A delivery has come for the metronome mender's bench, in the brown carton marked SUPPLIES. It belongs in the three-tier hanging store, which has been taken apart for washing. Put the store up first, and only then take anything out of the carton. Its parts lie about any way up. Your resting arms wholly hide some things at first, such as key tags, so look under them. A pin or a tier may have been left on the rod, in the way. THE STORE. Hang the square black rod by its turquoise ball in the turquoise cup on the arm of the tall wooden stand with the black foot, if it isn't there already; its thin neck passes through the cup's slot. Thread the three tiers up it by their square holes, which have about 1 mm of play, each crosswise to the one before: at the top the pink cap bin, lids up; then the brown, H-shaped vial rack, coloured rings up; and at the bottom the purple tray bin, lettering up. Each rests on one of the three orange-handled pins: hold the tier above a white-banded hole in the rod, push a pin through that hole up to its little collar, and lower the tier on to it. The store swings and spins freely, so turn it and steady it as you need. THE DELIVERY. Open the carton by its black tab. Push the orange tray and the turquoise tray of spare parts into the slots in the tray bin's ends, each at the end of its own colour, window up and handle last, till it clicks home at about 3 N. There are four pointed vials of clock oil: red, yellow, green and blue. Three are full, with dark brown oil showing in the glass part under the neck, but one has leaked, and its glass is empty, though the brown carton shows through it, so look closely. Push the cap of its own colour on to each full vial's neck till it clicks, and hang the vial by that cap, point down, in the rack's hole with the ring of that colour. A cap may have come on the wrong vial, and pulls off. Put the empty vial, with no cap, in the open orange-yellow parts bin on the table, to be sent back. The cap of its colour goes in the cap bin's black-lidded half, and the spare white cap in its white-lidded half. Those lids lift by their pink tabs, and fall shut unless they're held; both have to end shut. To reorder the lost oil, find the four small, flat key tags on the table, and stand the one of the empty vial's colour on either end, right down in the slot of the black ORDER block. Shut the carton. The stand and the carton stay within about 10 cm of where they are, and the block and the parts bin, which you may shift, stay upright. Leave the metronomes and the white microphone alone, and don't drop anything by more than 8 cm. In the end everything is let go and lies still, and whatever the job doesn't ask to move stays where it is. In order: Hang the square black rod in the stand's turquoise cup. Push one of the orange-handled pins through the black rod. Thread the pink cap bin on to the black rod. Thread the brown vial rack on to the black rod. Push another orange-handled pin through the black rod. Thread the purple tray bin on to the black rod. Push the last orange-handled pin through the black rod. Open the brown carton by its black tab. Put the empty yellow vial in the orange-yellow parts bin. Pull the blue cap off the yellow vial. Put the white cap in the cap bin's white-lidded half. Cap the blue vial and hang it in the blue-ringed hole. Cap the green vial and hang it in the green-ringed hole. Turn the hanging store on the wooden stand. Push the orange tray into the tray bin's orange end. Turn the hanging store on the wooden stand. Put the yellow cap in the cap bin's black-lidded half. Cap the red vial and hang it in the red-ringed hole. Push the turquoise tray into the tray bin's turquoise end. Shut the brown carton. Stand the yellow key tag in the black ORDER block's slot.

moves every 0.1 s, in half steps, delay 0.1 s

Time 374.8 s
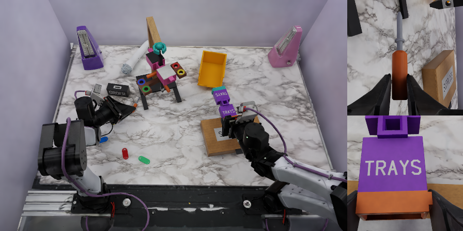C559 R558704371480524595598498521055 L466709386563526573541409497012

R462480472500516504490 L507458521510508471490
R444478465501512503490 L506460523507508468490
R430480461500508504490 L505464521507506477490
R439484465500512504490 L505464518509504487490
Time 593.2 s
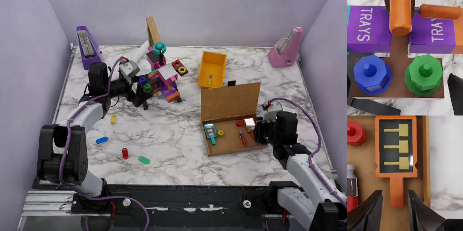C559 R588718366489562578599498516021 L480689397581526553555498417083

hold
hold
hold
hold
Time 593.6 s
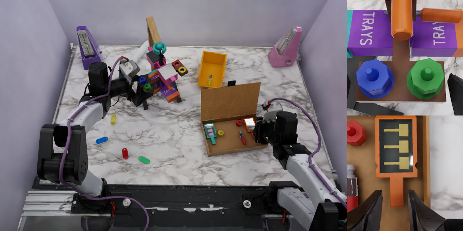C559 R588718366489562578599498516021 L481689398581525553555499417083

R500514500 L499500497499500502474
R500526500 L499502497499500502474
R500534500 L499500497499500502481
R501522503 L499502497499500502488
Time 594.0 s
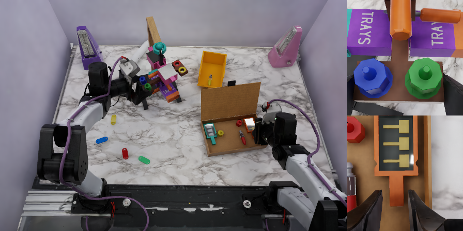C559 R588721365489563577599499516021 L481689398581525553555499417070

R500510509 L499500497499500502488
R501504512508500502500 L499500497497500501488
R500510509506500501500
R502514505
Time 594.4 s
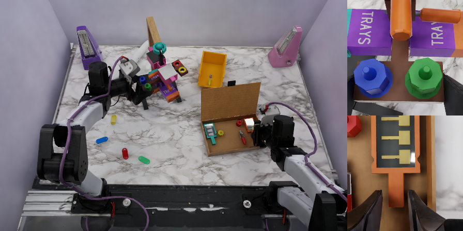C559 R588724365489563577599499516021 L481689398581525553555499417071

R501512507
R500510509
R500504509
R501500507
